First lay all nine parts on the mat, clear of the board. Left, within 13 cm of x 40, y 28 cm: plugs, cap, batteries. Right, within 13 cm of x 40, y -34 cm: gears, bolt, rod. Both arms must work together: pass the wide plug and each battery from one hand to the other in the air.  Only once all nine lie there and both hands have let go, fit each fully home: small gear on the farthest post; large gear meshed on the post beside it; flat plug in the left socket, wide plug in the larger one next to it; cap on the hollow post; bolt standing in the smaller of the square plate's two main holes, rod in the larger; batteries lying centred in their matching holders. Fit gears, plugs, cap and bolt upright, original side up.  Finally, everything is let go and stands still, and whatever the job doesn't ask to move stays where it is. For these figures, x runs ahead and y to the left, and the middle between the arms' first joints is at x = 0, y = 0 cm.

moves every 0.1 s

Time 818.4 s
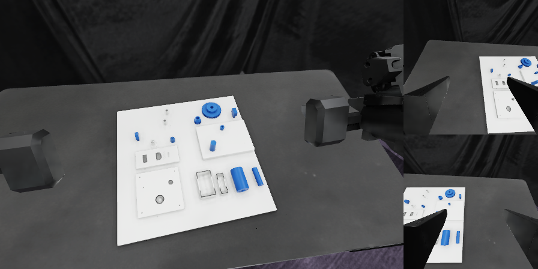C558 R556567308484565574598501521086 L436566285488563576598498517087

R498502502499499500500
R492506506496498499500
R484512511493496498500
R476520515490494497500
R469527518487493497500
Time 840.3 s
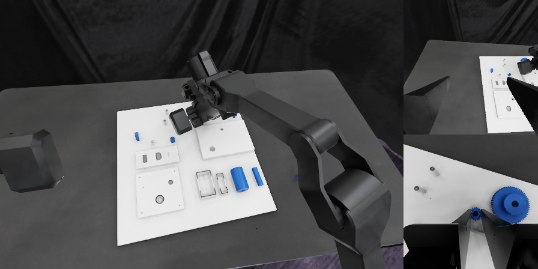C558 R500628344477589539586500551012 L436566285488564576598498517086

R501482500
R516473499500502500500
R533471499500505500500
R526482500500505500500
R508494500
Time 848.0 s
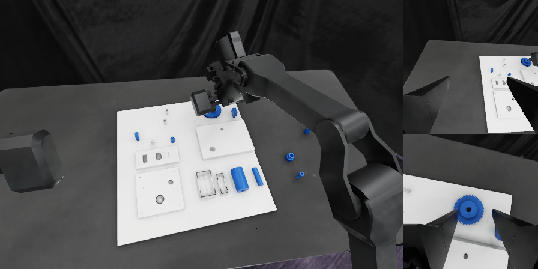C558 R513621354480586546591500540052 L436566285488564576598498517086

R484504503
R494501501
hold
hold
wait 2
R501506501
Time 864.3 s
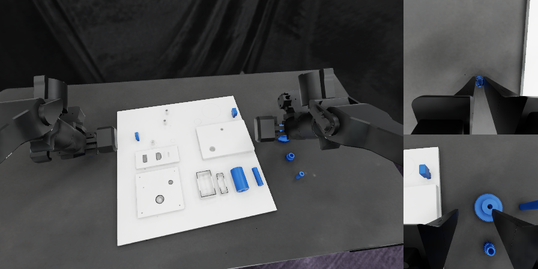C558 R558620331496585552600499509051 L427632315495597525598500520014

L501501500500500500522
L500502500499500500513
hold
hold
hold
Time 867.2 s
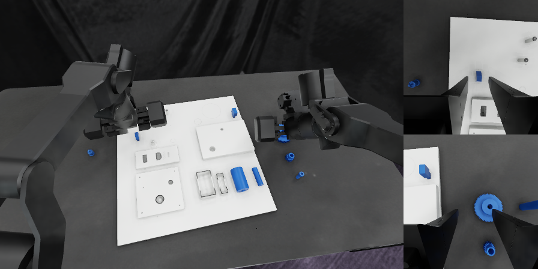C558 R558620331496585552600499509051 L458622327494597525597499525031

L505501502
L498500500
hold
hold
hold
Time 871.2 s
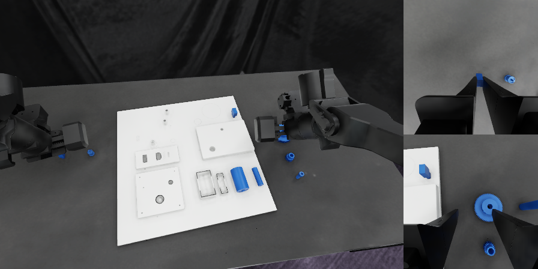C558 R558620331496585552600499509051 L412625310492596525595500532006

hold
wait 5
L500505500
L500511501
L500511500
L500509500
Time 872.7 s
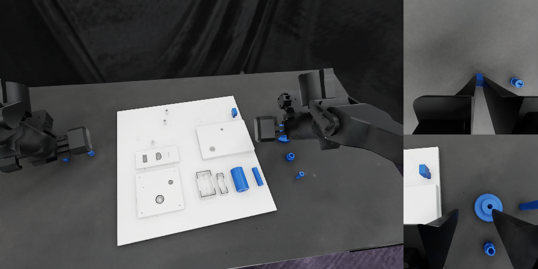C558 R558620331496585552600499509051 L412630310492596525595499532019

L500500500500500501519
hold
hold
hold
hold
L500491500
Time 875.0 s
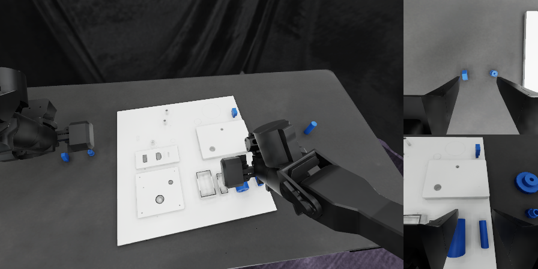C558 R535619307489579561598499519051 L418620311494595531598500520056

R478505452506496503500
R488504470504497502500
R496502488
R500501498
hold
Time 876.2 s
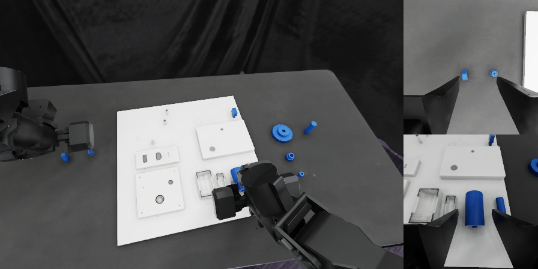C558 R529625293484574566597501523051 L418620311494595531598500520056

R500511500
R501508500
R500508500
R500507500
R499505500
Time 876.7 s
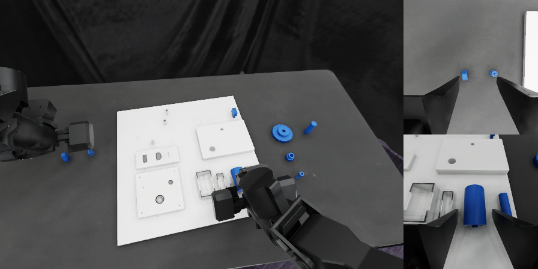C558 R529628294484574566597500523051 L418620311494595531598500520056

R500502499500500500473
R501502500500501500473
R500501500499501500486
R500500500500500500495
R500499500500500500495
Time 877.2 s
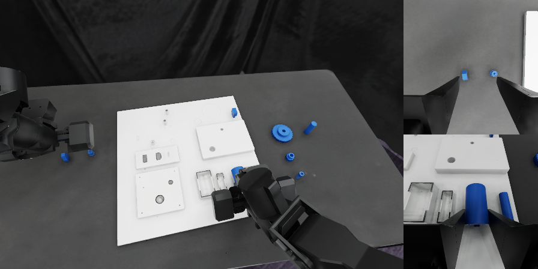C558 R529629294485574566598500522030 L418620311494595531598500520056

R500500500500500500495
R499494500500500500505
R500488500
R494479500501493498500
R490472499503486495500
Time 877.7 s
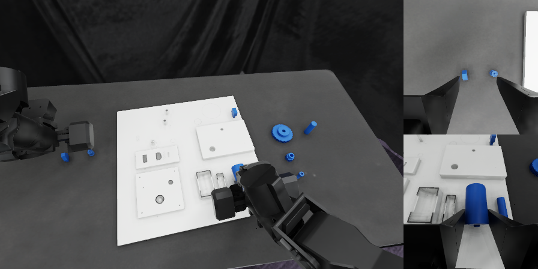C558 R528623294483573566596498527030 L418620311494595531598500520056

R493481500502489496500
R498494500501496499500
hold
hold
hold
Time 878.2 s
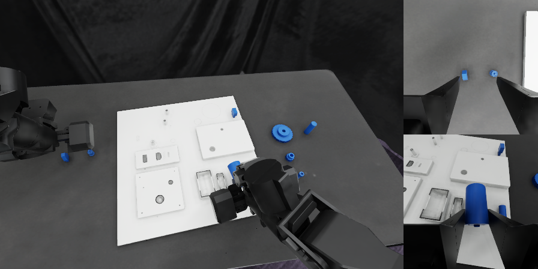C558 R526620293479573565594496534030 L418620311494595531598500520056

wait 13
R499499500500499499500
R497498499500496498500
R494497499502492498500
R491496499503488497500
R488495498504484495500
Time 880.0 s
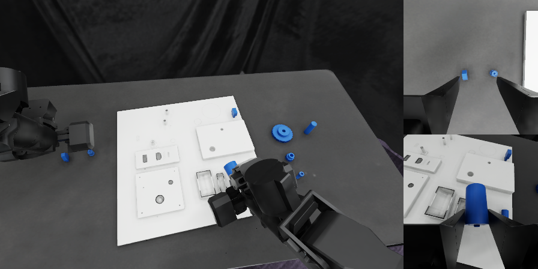C558 R524619293474572564589492545030 L418620311494595531598500520056

R486492499506481494500
R485490498507479494500
R484489497509477493500
R482488496510475493500
R481487495512474493500
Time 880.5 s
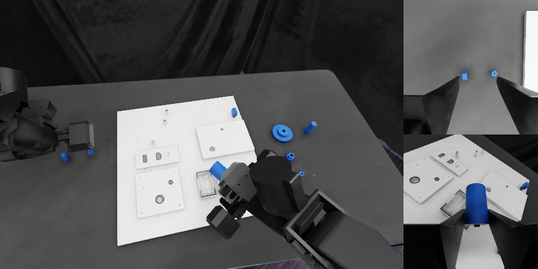C558 R516614291457567560563475573030 L418620311494595531598500520056

R482485494514474493500
R482485494515474492500
R483485493516474492500
R483484492517474493500
R485484492518476494500
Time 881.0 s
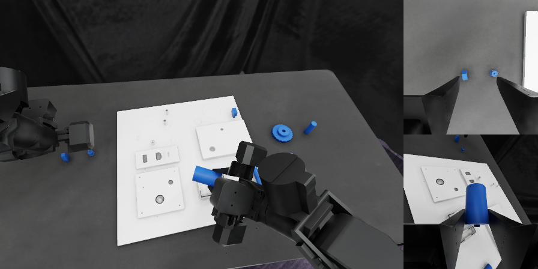C558 R507607287438558553522448583030 L418620311494595531598500520056

R486486492517478495500
R487485493517480495500
R489486493516483496500
R491488493514485497500
R493491494511488497500
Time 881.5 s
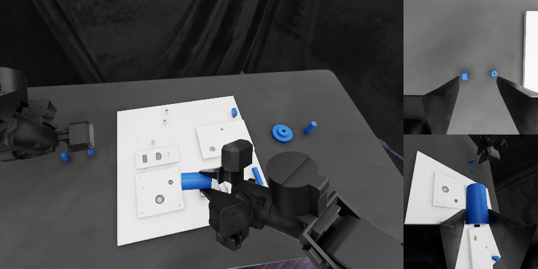C558 R502601284427550546496429570030 L418620311494595531598500520056

R496494496508491498500
R497496498505495499500
hold
hold
hold
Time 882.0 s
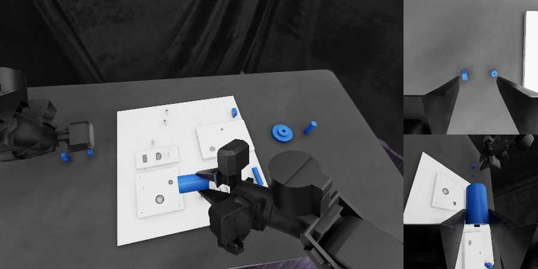C558 R501599283423548543489424564030 L418620311494595531598500520056

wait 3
L503499501501502501500
L511494502503507502500
L525489502505515503500
L537484501508522504500
L547480499512527505500
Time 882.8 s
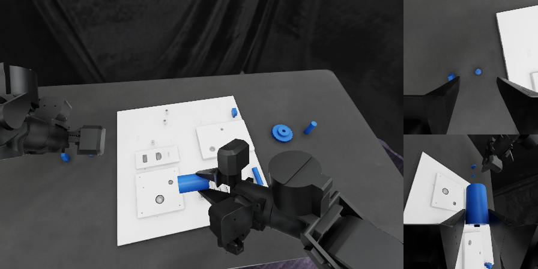C558 R501599283423548543489424564030 L429615312498592540600504498056

L555477495514532507500
L561475490516536509500
L564475484518539510500
L565476477520540511500
L565479471521540512500
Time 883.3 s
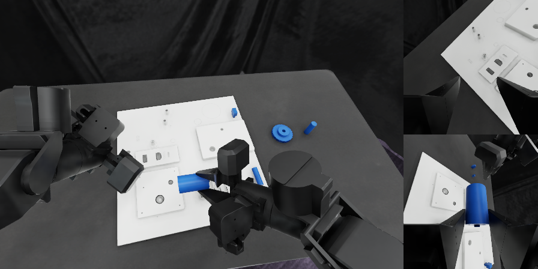C558 R501599283423548543489424564030 L460603304518577561577528442056

L562481466523538512500
L557484462523537511500
L550487461523534511500
L543490461522530510500
L535493464520525508500
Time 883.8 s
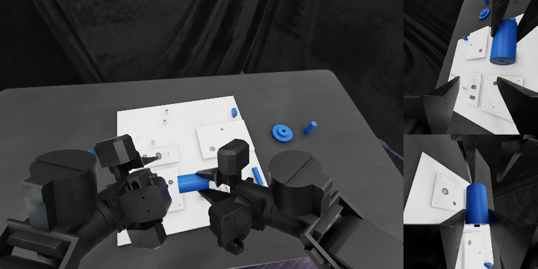C558 R501599283423548543489424564030 L485596286546557568528564428056

L527494469517521506500
L519496476513515505500
L511498486508509503500
L505500494503504501500
hold
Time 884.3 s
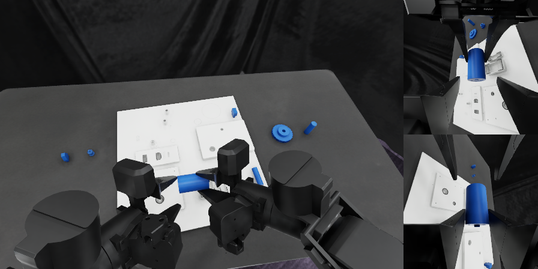C558 R501599283423547543489424564030 L492595277556549567511576436056

hold
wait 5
L502501503
L504502505
L505503505
L504502505501499500500
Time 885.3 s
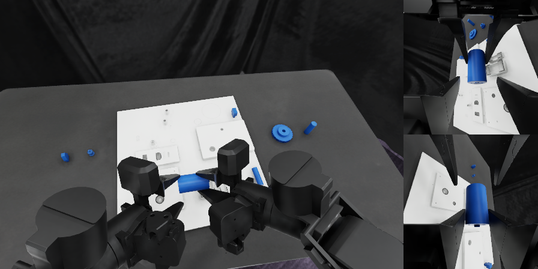C558 R501599283423548543489424564030 L493595279556549567510576436056

L503502505
L502502504
L502503504
L503502504
L502501504
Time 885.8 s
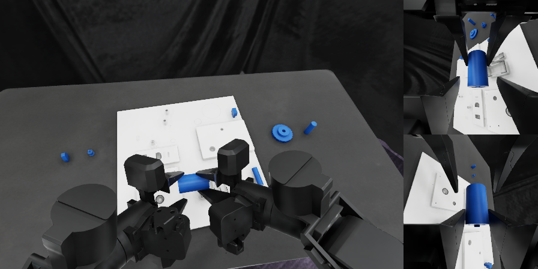C558 R501599283423548543489424564030 L495597281556548567511576436056

L501502503
L502502503
L503502504
L503502504
L503501504
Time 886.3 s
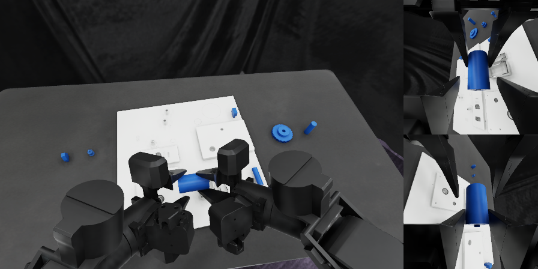C558 R501599283423548543489424564030 L496598282556548567511576436056

L502502503
L502502503
L502502503
L501501502500500500469
L500499501500500500469
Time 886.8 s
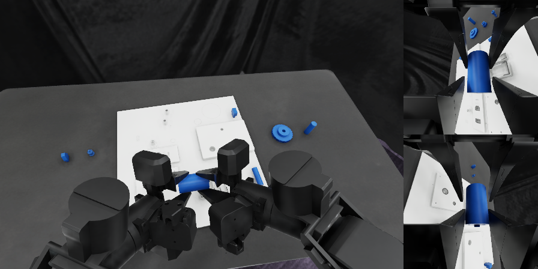C558 R501599283423548543489424564030 L497598283556548568511576436035

L500499500500500500484
hold
L500501500499500500495
L500500500500500500495
L500499500500500500505
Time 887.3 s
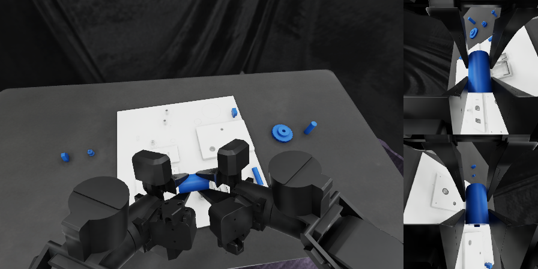C558 R501599283423548543489424564030 L497598283556549567511576436030

hold
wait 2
R500500500501500500521
R501500501501500500521
R500500500500500500514
hold
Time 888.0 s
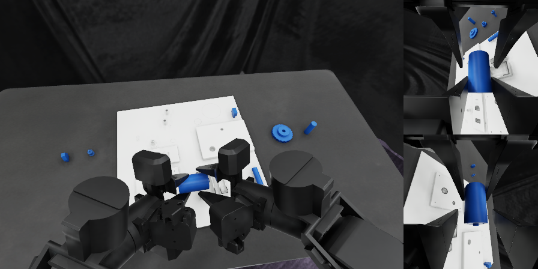C558 R501599283424547544489423563052 L497598283556549567511576436030

hold
hold
hold
R510480491
R519460482
R514469487
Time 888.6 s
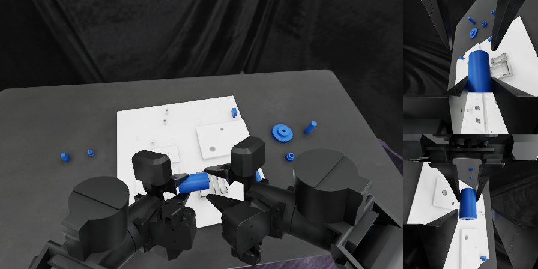C558 R504591280424547544489424564051 L497598283556549567511576436030

R505491495
hold
hold
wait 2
L497502502499498500500
L486505509496492497500
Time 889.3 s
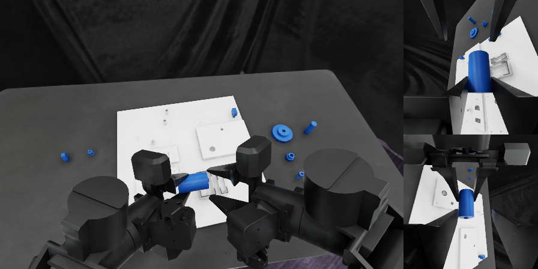C558 R506589278424547544489423563051 L496599284555549568513575435030

L470510517491484494500
L454516522487477490500
L441520523484471487500
L430524521483465484500
L422526517483461482500
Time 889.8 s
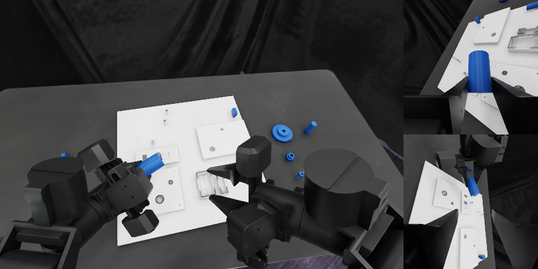C558 R506589278424547544489423563051 L468607294531558576558552437030

L416528511483459480500
L415527503485458479500
L418527495488458479500
L424525489491460480500
L433523484492464482500
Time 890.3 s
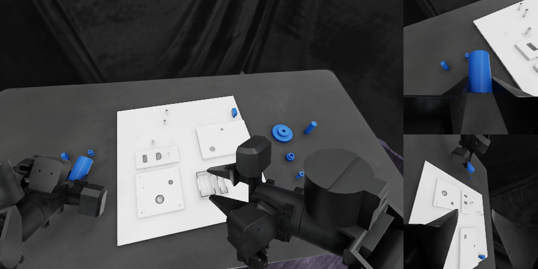C558 R506589278424547544489423563051 L428620293498569572599513489030

L444519483494470485500
L459514485496477489500
L477509491498487493500
L492504496499495497500
L498501499
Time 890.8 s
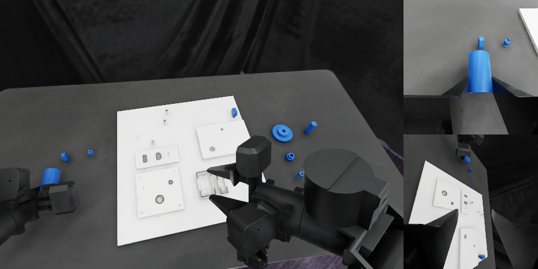C558 R506589278424547544489423563051 L413625288489574566599500517030

hold
hold
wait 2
L499507500
L500513500499500500500
L500512499
